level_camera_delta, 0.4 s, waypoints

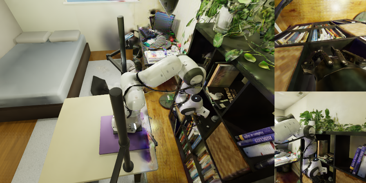R 546 1048 646, 35 94 4, -2 -4 100, 40. Camera 1156, 0 72 69, 100 0 0

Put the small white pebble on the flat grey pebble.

R580562496496493482499
